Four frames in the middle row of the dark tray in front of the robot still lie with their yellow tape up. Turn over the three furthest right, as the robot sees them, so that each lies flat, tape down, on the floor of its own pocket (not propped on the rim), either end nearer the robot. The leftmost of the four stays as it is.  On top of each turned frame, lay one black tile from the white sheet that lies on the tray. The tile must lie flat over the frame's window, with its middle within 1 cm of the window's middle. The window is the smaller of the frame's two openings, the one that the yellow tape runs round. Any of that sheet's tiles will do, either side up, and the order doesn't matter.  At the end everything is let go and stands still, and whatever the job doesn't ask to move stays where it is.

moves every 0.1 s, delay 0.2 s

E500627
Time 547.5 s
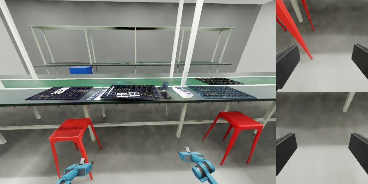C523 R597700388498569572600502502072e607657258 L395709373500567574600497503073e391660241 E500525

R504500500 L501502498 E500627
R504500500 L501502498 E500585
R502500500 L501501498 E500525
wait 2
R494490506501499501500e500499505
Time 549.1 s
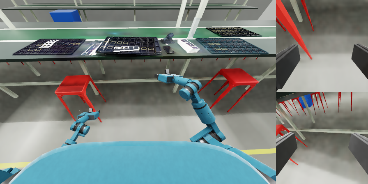C549 R540615402454540579589527538072e606634295 L397704368499567574600497504073e395655236 E500548

R440425459508483500500e494461538
R452445451507485497500e494460532
R439442424508480492500e492443540
R444449416510479489500e491436539
R463472429508484488500e492444528
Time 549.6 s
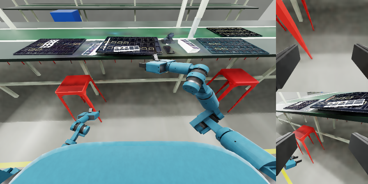C549 R508576376431532565572519567072e603614314 L397705368499567574600497504073e395655236 E500548

R478486448506489489500e494457519
R489494470504494493500e496474510
R496497490502498498500e499491503
hold
hold
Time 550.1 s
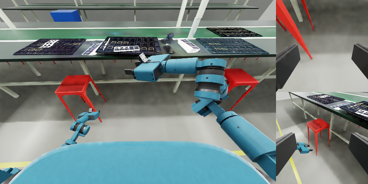C549 R493565348424538552557500583072e599591327 L397705368499567574600497504073e395655237 E500548

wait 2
L501499502e500500503
L507497508499501500500e502500511
L515494516497503499500e506499522
L524488524496505499500e508498533
L532481530496506498500e510496541
L540474533495508498500e513493549
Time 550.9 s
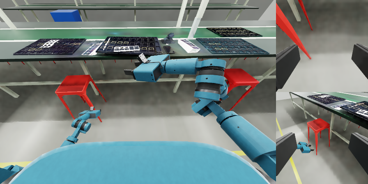C549 R493565347423538552556500583072e599591327 L401703373501570572600497501073e396655243 E500548

L548466535494511499500e515488557
L555456536494515500500e516482563
L560446534495518501500e518475566
L563437528495521502500e519468567
L564430520495524503500e520461568
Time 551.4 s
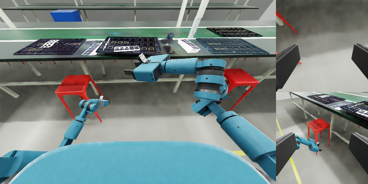C549 R493565347423538552556500583072e599591327 L422690387515577562598495483073e402650268 E500548

L561422513496526505500e520453566
L557417504496528508500e521446563
L550414495497529510500e521440558
L541413486499530512500e520437550
L531415479500530513500e519435543
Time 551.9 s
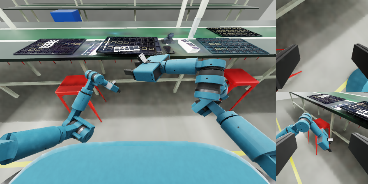C549 R493565347423538552556500583072e599591327 L457650394532586539578499437073e413625304 E500548

L522418475500529515500e519433536
L513422472501527517500e519433529
L505427471501525517500e517436522
L500434472501522516500e515441515
L496442474501519516500e514447510
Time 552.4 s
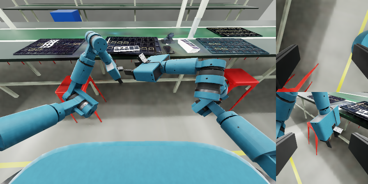C549 R493565347423538552556500583072e599591327 L469608381522595521532513406073e422592324 E500548

L494451477501516514500e512455506
L493460481501512511500e509464503
L494471486501509509500e506474501
L497483492501505505500e504484501
L499493497e501494500
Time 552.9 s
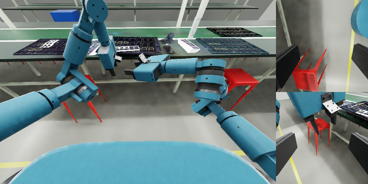C549 R493565347423538552556500583072e599591327 L467583368503598517499517401073e428568329 E500548

hold
hold
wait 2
Re508493500
Re516486500
Re518482500
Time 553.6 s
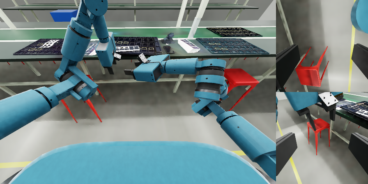C549 R492565347423538552556500583072e600590327 L466579366501598518495518402073e429564329 E500548

Re518482499
R501503500e520481499
R501504500e521481499 L500504500
R500506500e521480498 L500505500
R500506499e521480498 L500505500
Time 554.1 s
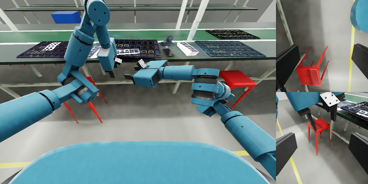C548 R491571347424538552556500583072e605590326 L466585366501598518494518402073e427570329 E500548

R501507499e520480498 L500505500
R501507499e519480498 L500506499
R500507499e518480497 L500506499
R500507499e517479497 L500506500
R501507499e517479498 L500506500
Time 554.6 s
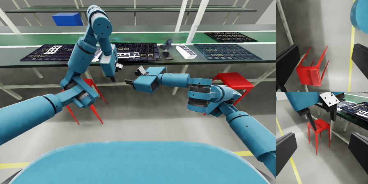C548 R491579347423538552556500583072e612589327 L465593366500598518495518402073e426576328 E500548

R501508499e516479498 L500507499
R500508499e514479497 L500507499
R500508499e513478497 L500506500
R501508499e513478497 L500507500
R501508499e512479498 L500507499
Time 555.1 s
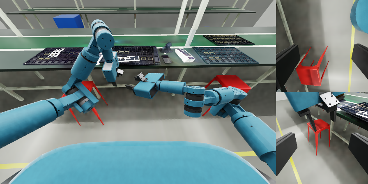C548 R488588347423537552556500583072e613589325 L462603366501598518494518402073e421584327 E500548

R500508499e510479498 L500507499
R500509498e509478498 L500507500
R501508499e509478498 L500507500
R500508499e508478498 L500507499
R500508499e507477498 L500508499
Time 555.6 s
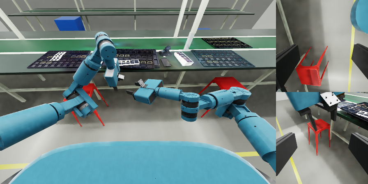C548 R491597346424537553557500582072e621586323 L465611366501598518494518402073e422589325 E500548

R500508498e506477498 L500507500
R501509498e505478499 L500507500
R500509498e504478499 L500508499
R500510499e503478499 L500509499
R501509499e503478499 L500508499
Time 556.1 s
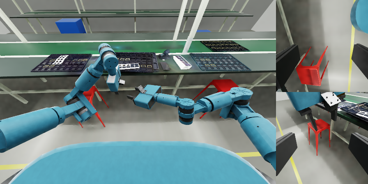C549 R493611342424537553557500582072e624591318 L467625362501598518494518402073e421601319 E500548

R501509498e502478500 L500508500
R500509498e500478500 L500509500
R500509498e499478500 L500509499
R501509499e499479500 L500508499
R501509499e498479500 L500508500
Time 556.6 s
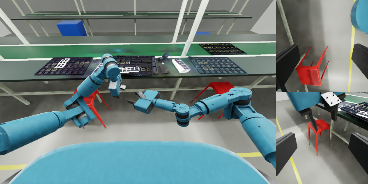C548 R489617342424537553557500582072e621586318 L464632362501598518494518402073e415603316 E500548

R500510498e496479501 L500509500
R500510498e495479501 L500509499
R500509499e495479501 L500509499
R501509499e494480501 L500508500
R501509498e493480502 L500508500
